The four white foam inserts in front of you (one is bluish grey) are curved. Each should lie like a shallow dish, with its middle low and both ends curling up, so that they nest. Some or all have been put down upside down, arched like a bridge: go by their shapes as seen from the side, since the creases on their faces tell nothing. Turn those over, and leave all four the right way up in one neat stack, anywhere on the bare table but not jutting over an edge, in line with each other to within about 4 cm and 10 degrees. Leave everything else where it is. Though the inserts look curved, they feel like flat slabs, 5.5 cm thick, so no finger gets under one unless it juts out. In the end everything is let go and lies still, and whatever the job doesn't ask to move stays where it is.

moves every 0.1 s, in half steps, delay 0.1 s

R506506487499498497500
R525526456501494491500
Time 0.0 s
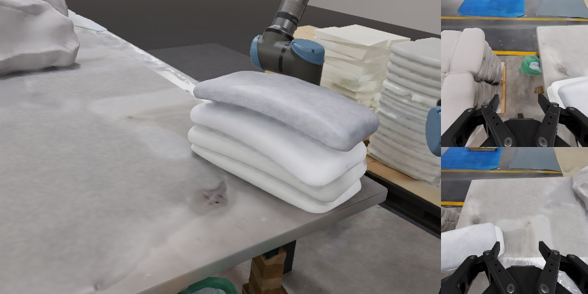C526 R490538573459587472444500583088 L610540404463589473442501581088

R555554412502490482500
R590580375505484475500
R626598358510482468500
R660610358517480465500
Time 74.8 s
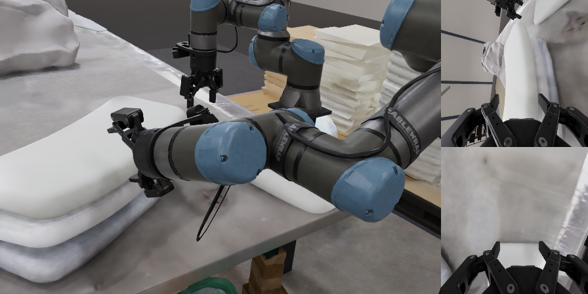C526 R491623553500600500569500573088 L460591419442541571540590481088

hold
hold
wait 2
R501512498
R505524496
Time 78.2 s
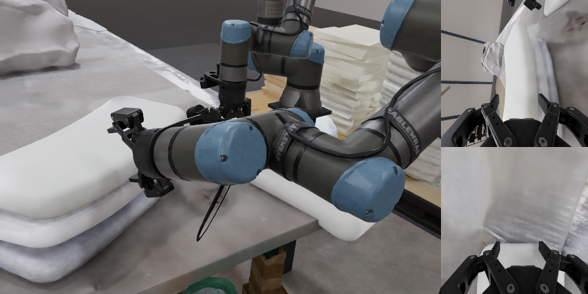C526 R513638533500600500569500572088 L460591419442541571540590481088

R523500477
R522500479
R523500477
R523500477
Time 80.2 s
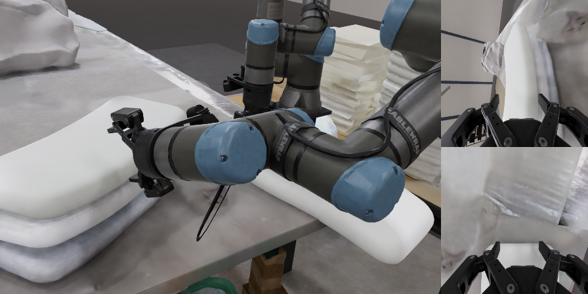C526 R528633518499600500569500572088 L460591419442541571540590481088

R499466502
R499470502
R500470500
R500470500
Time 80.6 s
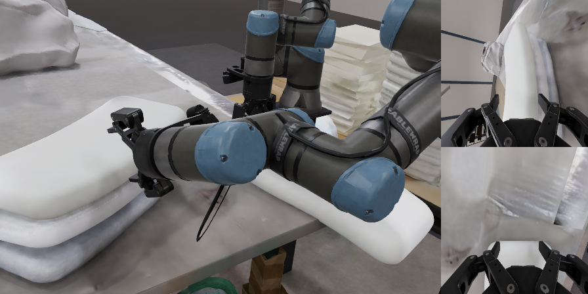C526 R528628519499600500569500572088 L460591419442541571540590481088

R498466499
R498470499
R500482500
R500492500
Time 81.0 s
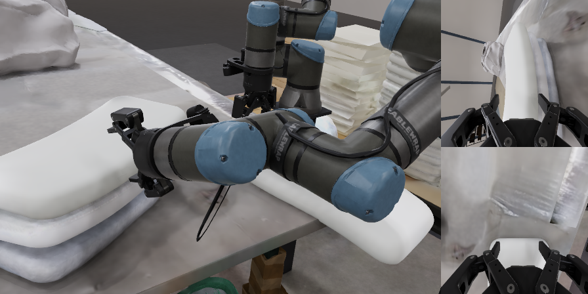C526 R527623518499600500569500572088 L460591419442541571540590481088

hold
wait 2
R469500517498510499500
R402500559500530500500
R348500602500548500500
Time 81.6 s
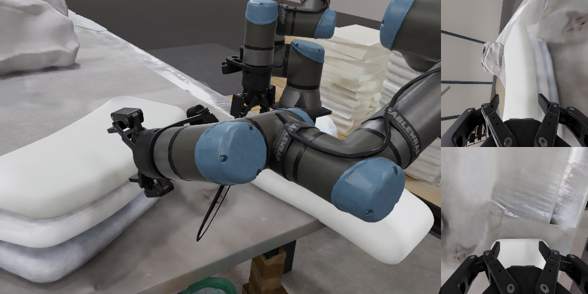C526 R524622520500600500572500569088 L460591419442541571540590481088

R362502602502544501500
R426502558500524500500
R479502517500506500500
hold
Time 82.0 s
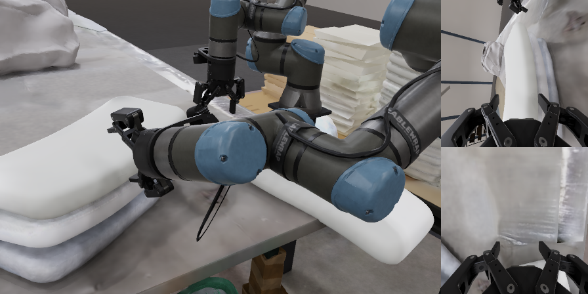C526 R504622535499600500586500552088 L460591419442541571540590481088

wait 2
L504506498503498495500
L515526496509494480500
L536556490519490458500
L558584489527484436500
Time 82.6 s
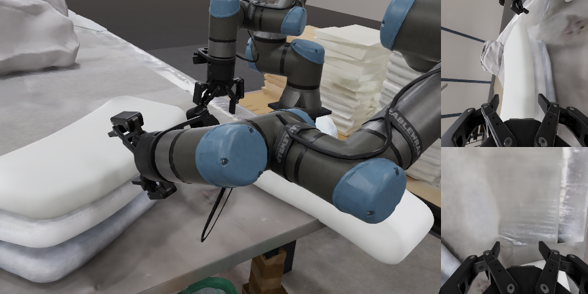C526 R504622535499600500585500552088 L461594419444542571547587485088

L583602489534480419500
L609614497539476403500
L635610505542474393500
L656602517543474384500
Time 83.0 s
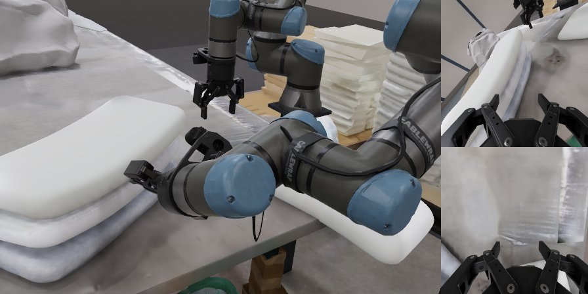C526 R504622535500600500585500552088 L477611417460552575585552509088

L670580524540478382500
L678552534539482383500
L678530537534486387500
L667506536531490395500
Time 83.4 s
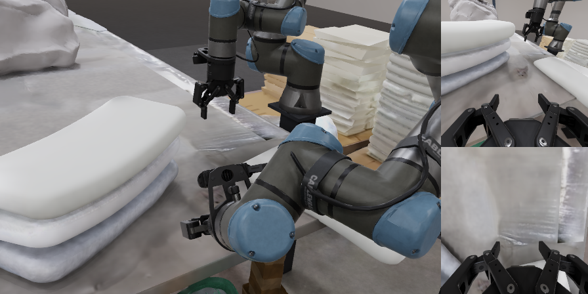C526 R504622535500600500585500552088 L508625422489551585594477526088

L648488531527496407500
L623478526523498424500
L593480520516500441500
L557486512510500464500
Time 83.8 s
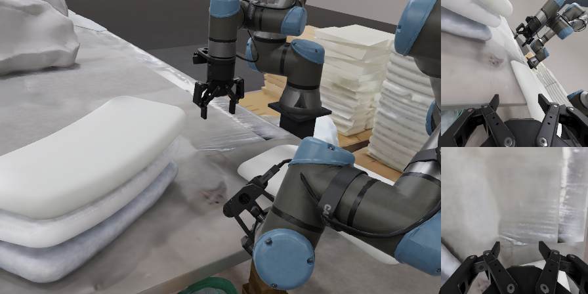C526 R504622535500600500585500552088 L534623428512536592565427521088

L524492507503502485500
L506500502
hold
hold
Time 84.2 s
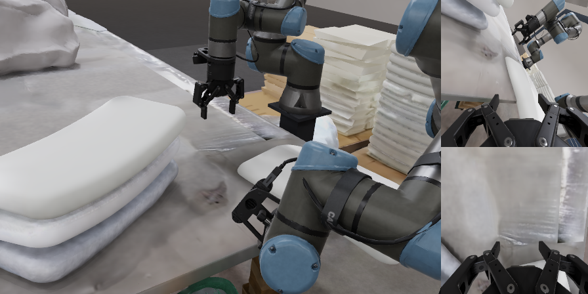C526 R504622535500600500585500552088 L539621429516533593557420518088

hold
L517512504503500488500
L558536511512502462500
L607560517520506429500
L636566520525512410500
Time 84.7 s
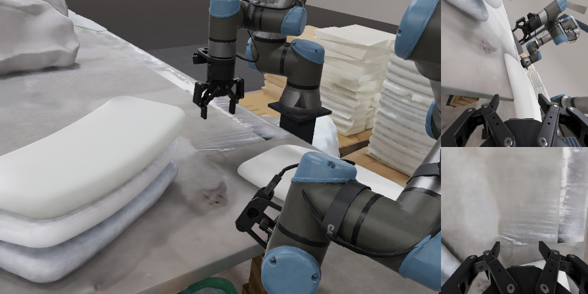C526 R504622535500600500585500552088 L545625430521526594545412515088

L630552519523516414500
L595532514517514439500
L545514504509506472500
L513504502503500492500
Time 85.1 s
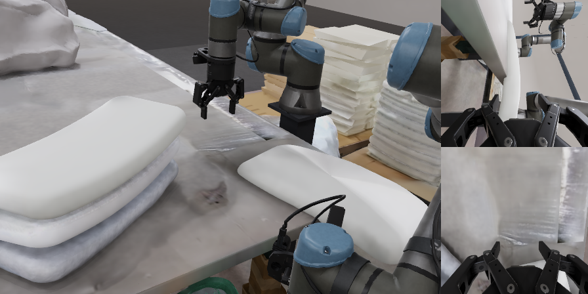C526 R504622535500600500585500552088 L565633433536501593501400501088

hold
hold
hold
hold
